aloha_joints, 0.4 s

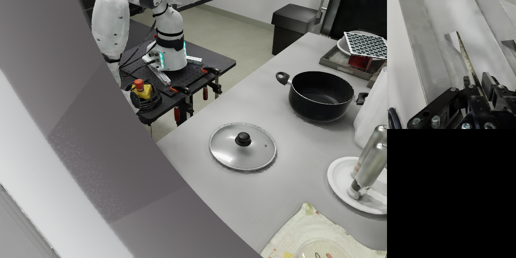R joints -62 56 -18 -119 -112 143 83, -54 -523 -72, -61 -51 -60, 36 51 -79, 13. Camera 891 -884 783, -49 57 -67, 76 65 0
[-1.074, 0.979, -0.312, -2.083, -1.963, 2.498, 1.449, 0.16]

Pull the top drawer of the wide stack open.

[-1.084, 0.938, -0.327, -2.123, -1.861, 2.606, 1.133, 0.00]
